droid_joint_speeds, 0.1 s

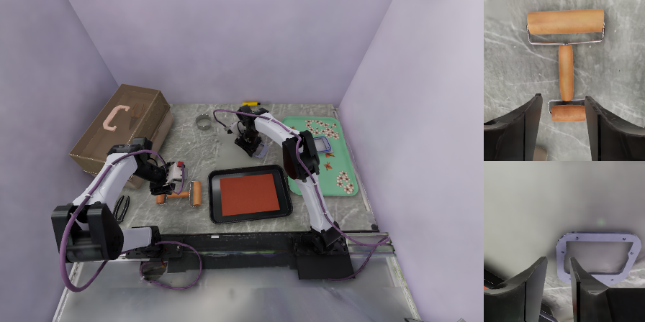R joints 30 141 119 -60 -6 -29, 420 -67 20, 8 16 -98, 86 -50 -1, 28. L joints 2 75 53 -67 31 88, 209 256 112, 2 -53 -85, -100 -6 1, 46. Camera -120 9 862, 50 -3 -86, -2 -100 2

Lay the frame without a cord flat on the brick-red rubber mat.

[0.00, 0.02, 0.00, 0.02, 0.00, 0.00, 0.69, 0.00, 0.00, 0.00, 0.00, 0.00, 0.00, 0.50]
